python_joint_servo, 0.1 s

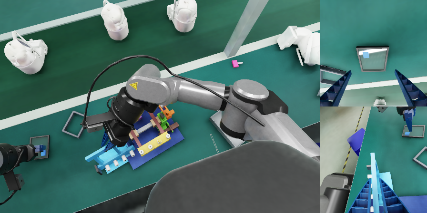R joints -66 -20 57 -67 81 -67 41, 311 156 158, -33 65 -69, 94 20 -26, 17. L joints -18 48 0 -78 52 75 -75, 414 437 61, 26 -6 -96, 20 98 -1, 91. Camera 144 23 878, 31 -11 -94, -33 -95 0
right.servo_j([-1.148, -0.345, 0.987, -1.178, 1.416, -1.163, 0.711])
right.gripper.move(0.017)
left.servo_j([-0.322, 0.836, -0.006, -1.367, 0.910, 1.307, -1.301])
left.gripper.move(0.091)

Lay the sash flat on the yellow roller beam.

right.servo_j([-1.155, -0.374, 0.973, -1.204, 1.401, -1.182, 0.718])
left.gripper.move(0.092)
